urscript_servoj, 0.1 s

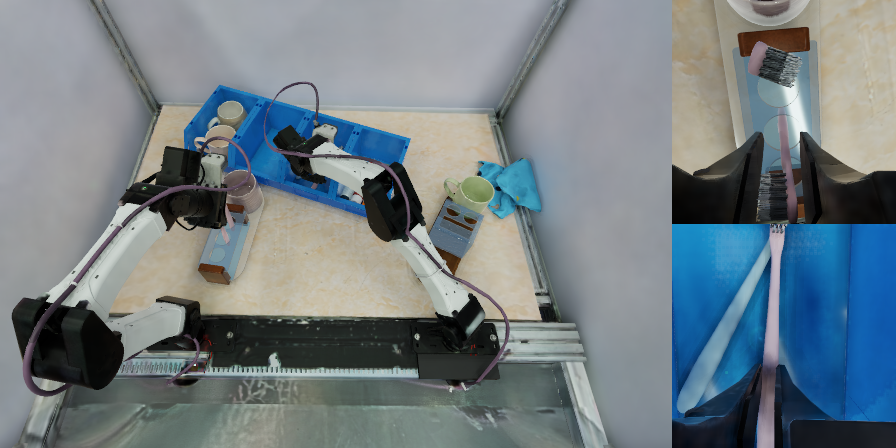R joints 44 147 128 -47 39 56, 466 22 23, 64 -24 -73, -36 -93 0, 11. L joints -10 61 48 -44 3 1, 243 253 137, 52 -15 -84, -22 -98 4, 26. Camera -184 -14 874, 49 -1 -87, 1 -100 2
servoj([0.7612, 2.5722, 2.2281, -0.8257, 0.6788, 0.9789]) # right
rq_move(221) # right
servoj([-0.1708, 1.0566, 0.8368, -0.7718, 0.0531, 0.0143]) # left
rq_move(177) # left

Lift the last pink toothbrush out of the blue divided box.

servoj([0.7581, 2.5837, 2.2446, -0.8453, 0.6685, 0.9777]) # right
rq_move(255) # right
servoj([-0.1501, 0.9624, 0.9527, -0.9609, 0.0689, 0.0290]) # left
rq_move(176) # left
